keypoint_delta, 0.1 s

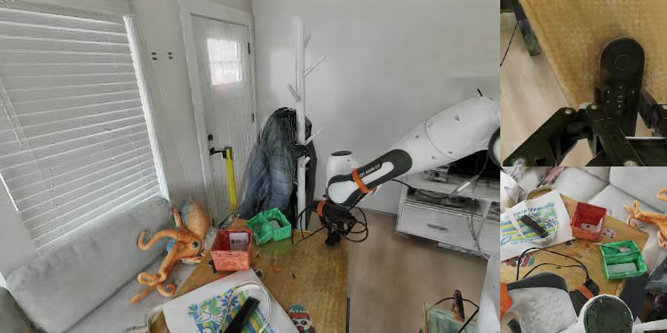R 289 619 771, 0 100 0, -74 0 68, 38. Camera 635, -2 37 93, 100 6 0

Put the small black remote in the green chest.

R466467510476501528527501471
